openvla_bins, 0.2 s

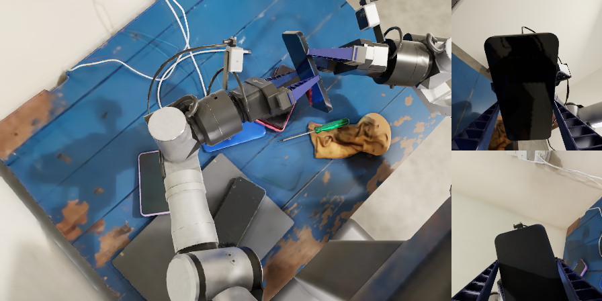R 149 -182 699, -98 -12 -17, -16 -9 98, 80. L 152 -146 713, 87 -48 11, 29 33 -90, 74. Camera 907, 0 -23 -97

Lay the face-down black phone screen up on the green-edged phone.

128 128 128 128 128 128 233 128 128 128 128 128 128 81
